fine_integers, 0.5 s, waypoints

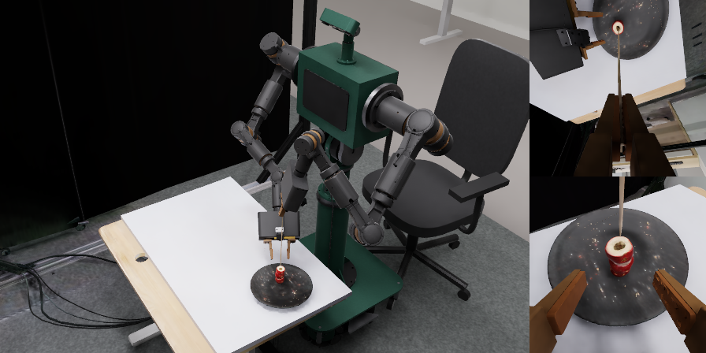R 397 188 78, 42 67 -61, 85 -53 0, 48. L 423 230 303, 27 -17 -95, 53 85 -1, 1. Camera 1208 1303 1343, -46 -68 -56, -83 56 0
39671,18798,7820,-21729,-12117,-10730,4813,42319,23002,30268,7751,27215,-1388,104

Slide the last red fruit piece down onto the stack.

39908,18617,7627,-21868,-12218,-10653,4802,42429,22826,27942,7735,27278,-1411,0
